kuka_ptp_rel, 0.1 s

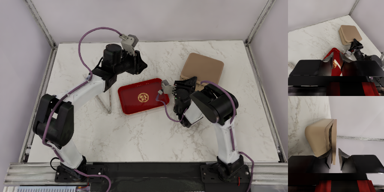R joints 32 123 39 76 46 -87, 426 -207 78, 96 -24 -11, 11 0 99, 23. L joints -25 99 70 7 18 -11, 431 36 202, 66 -66 -35, -59 -75 30, 22. Camera -169 7 955, 50 3 -86, 0 -100 -3

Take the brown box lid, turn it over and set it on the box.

R: PTP_REL {A1 1.83, A2 0.05, A3 -1.34, A4 2.14, A5 1.93, A6 -0.47}
R: GRIP(22.0)
L: GRIP(22.2)
